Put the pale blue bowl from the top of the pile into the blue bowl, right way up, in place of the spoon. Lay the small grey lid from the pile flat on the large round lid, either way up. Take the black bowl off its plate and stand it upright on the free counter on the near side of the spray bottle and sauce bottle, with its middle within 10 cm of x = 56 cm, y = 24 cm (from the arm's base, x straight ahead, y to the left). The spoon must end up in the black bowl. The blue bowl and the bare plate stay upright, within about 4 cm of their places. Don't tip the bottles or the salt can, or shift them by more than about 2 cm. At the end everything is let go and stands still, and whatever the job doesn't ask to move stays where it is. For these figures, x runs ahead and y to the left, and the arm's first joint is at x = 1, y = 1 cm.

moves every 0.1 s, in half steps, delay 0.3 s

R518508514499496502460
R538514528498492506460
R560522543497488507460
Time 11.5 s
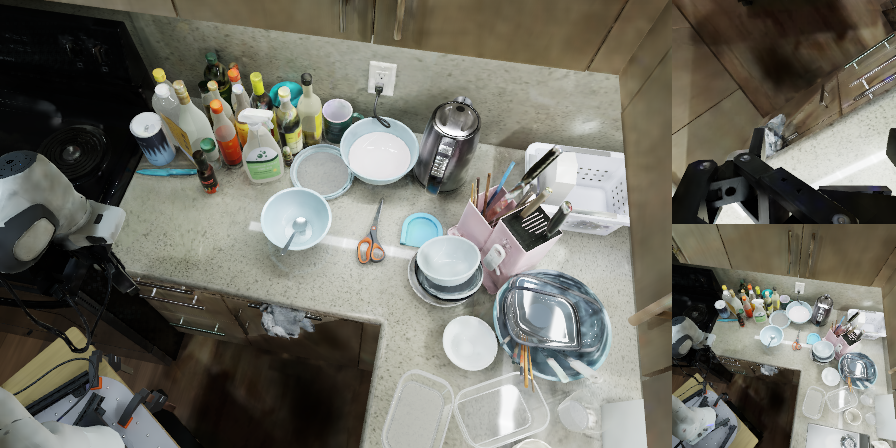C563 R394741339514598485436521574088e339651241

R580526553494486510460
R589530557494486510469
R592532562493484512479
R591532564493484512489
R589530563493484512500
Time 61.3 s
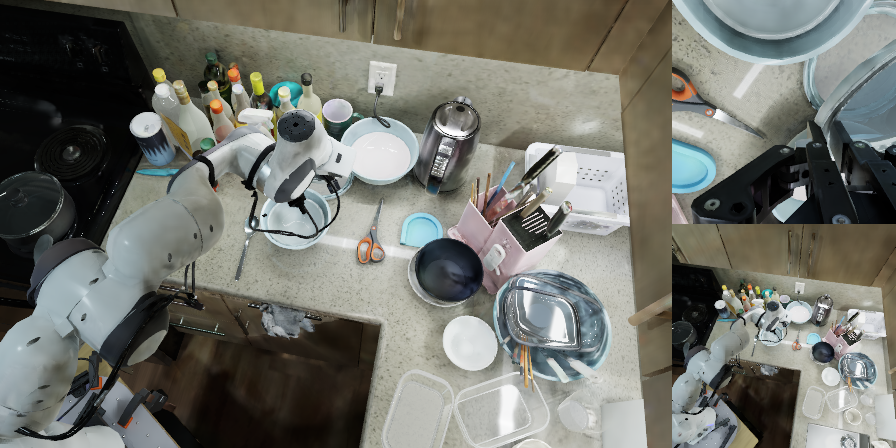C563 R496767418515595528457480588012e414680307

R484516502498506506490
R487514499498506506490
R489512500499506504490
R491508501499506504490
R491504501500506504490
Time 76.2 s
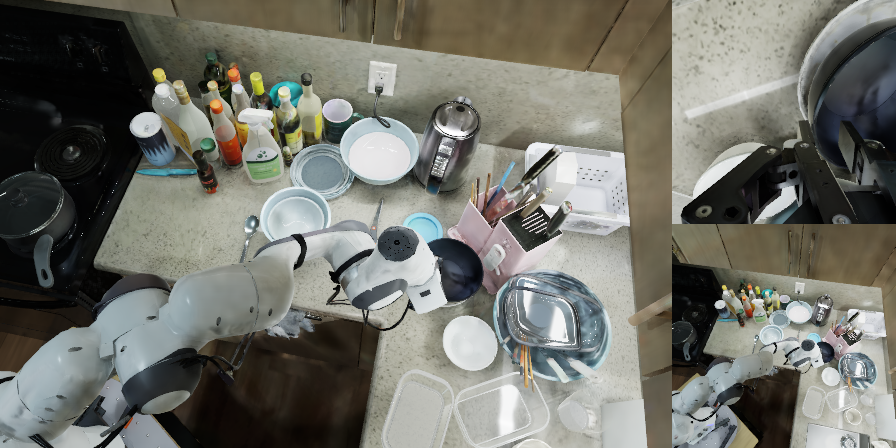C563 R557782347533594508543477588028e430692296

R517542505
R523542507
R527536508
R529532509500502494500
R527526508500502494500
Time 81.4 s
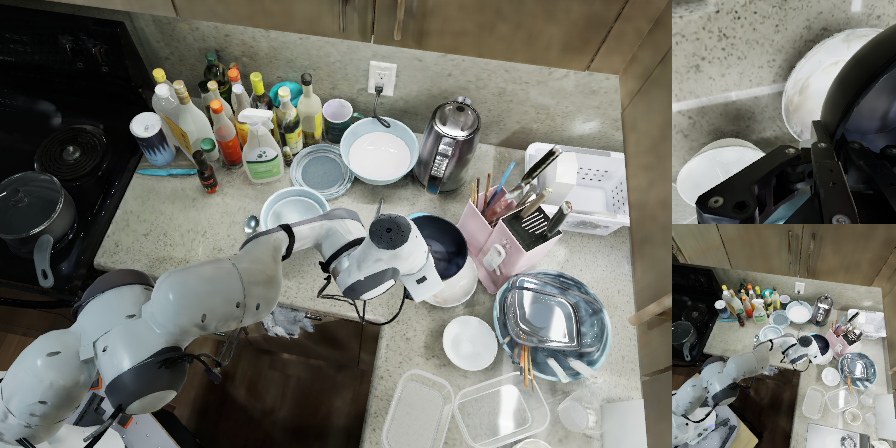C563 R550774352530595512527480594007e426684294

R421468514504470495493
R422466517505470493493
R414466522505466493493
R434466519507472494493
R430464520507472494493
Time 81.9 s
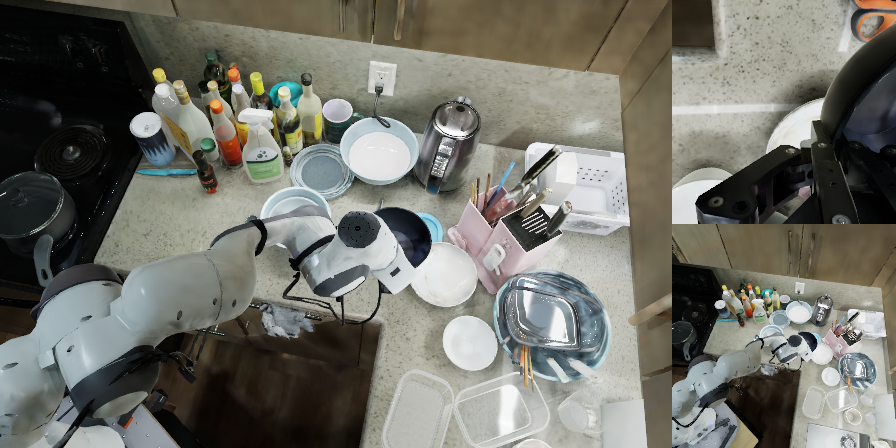C563 R533774357526595517509480598007e419673292

R427464521507470492493
R417466525509468493493
R436466520509474495493
R433464523509474495493
R431462522509472493493
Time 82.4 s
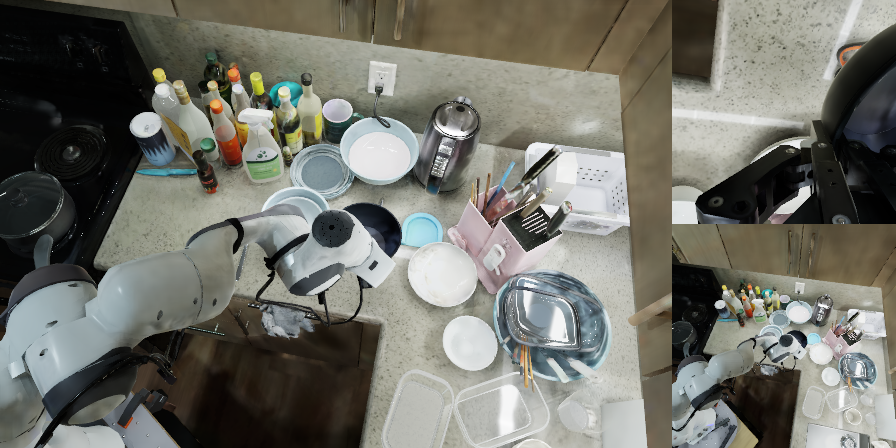C563 R519774361523595520492481598007e413666289

R422462529509468493493
R440462521509476493493
R437462523509474495493
R435462524509472493493
R425462526509468493493
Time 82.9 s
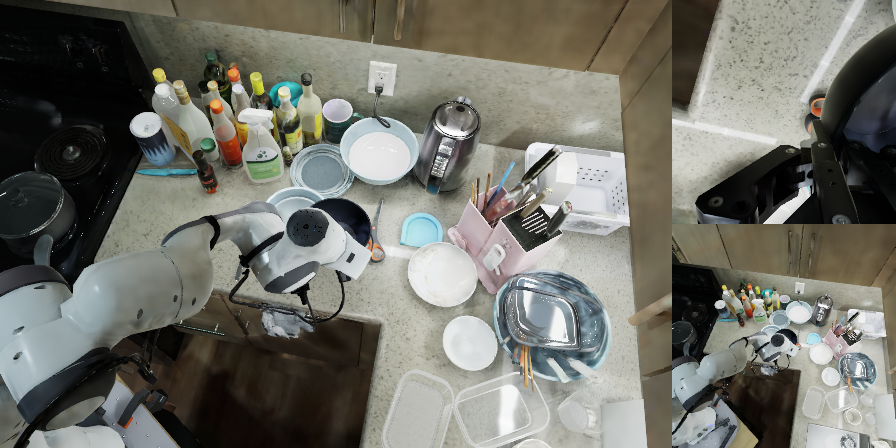C563 R504774365518595524476480595007e408661287

R444464521509478493493
R442462522509476493493
R439462523509474493493
R429462528509470493493
R448462523509478493493
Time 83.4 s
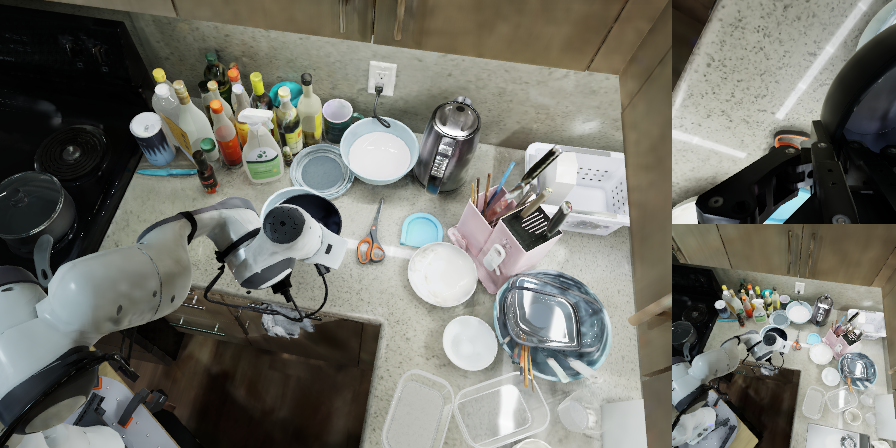C563 R489774370513595528460480589007e402657285

R446462524509476493493
R440462526509474493493
R430462530509470493493
R449462525509478493493
R445462526509476493493
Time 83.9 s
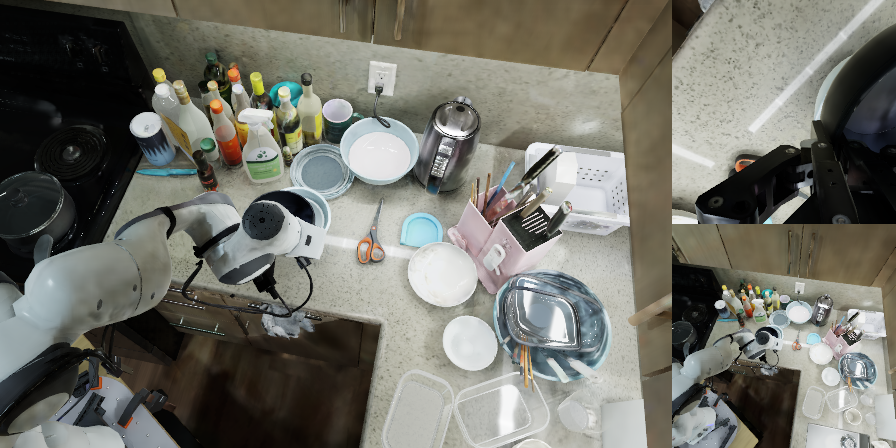C563 R476774373508595530447479582007e398655284

R443462525509474493493
R432462531509470493493
R451462526509478493493
R447462526507478494493
R441464529507476494493
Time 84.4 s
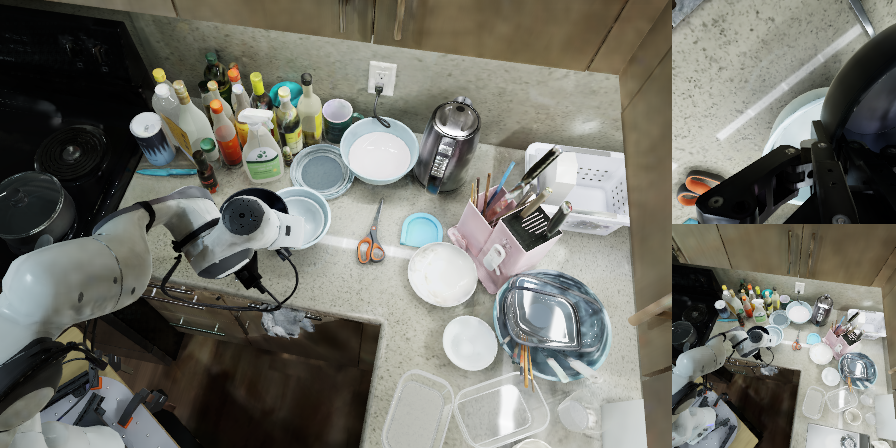C563 R463774378502595532434478572007e393653283

R428464534509472495493
R445464530509478495493
R439464534508476497493
R436464537508474497493
R426464542508472497493
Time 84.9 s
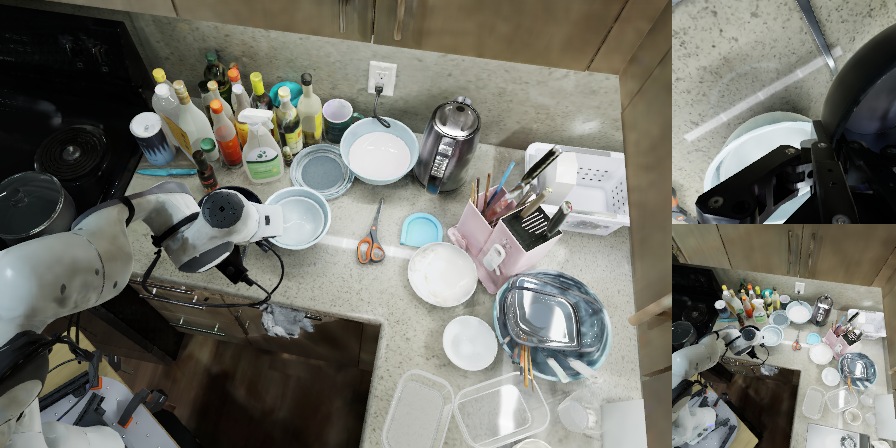C563 R448774382497595532423478559007e388651283

R445464536508478497493
R442464539508478497493
R437464540508476497493
R426466546508472497493
R444466538508478497493
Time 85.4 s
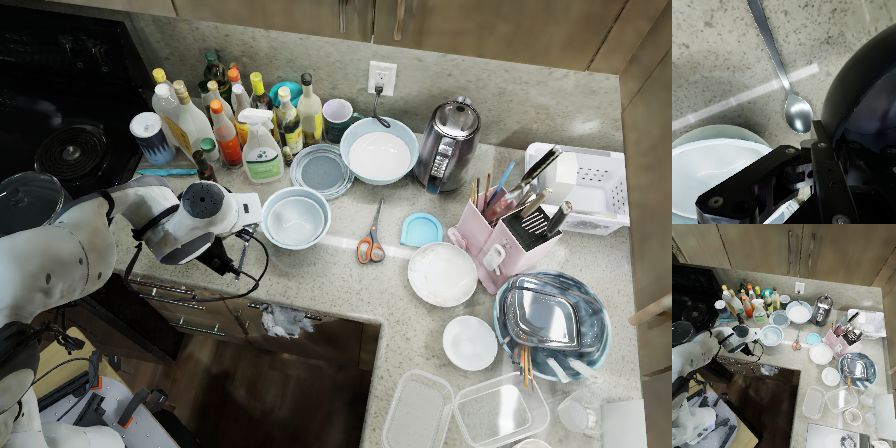C563 R435775386493595531415478547007e385650284

R448484540509478499493
R452502541509476499493
R455514543509476499493
R466536547509476499493
R481550548510480497493
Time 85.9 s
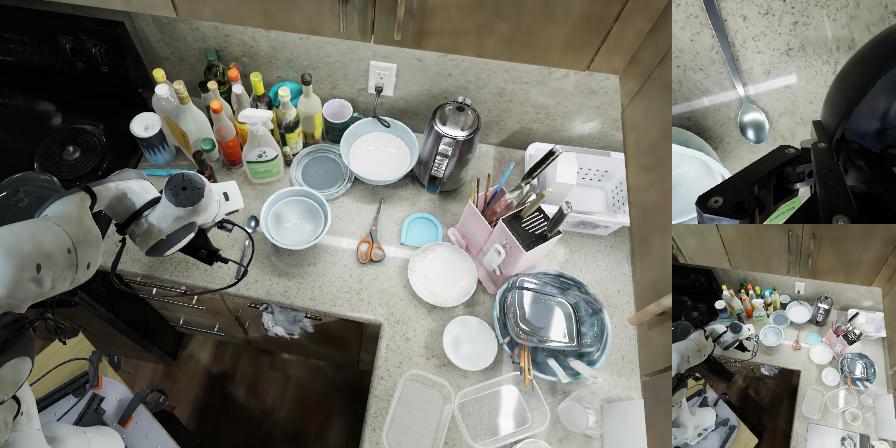C563 R423776390489595530409478535007e384650285

R497556546510482497493
R507554542510488497493
R517542539510492497493
R523528539510494495493
R525516540510496495493
